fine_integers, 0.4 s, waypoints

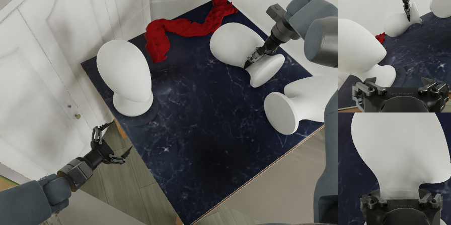R 525 -608 62, 18 20 -96, 1 -98 -21, 89. L 529 -19 97, 35 -85 -39, -87 -14 -48, 103. Camera 135 55 938, 39 -26 -88, -55 -83 0
52516,-60836,6208,-29221,69,-2658,8865,52914,-1856,9746,15404,-18017,14858,10260

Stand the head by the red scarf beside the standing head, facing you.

51136,-58830,11100,-29793,36,-4975,4814,52903,-1862,9747,15396,-18017,14858,10320
